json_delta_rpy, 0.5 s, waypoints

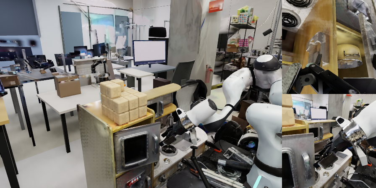R 447 235 292, 56 43 -71, -60 80 1, 86. Camera -146 862 863, 73 -60 -33, -63 -78 0

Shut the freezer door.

{"arm": {"position": {"x": 49.9, "y": -7.4, "z": 12.8}, "rotation": {"roll": 0.0, "pitch": -0.5, "yaw": -4.3}, "grip": 0.97}}
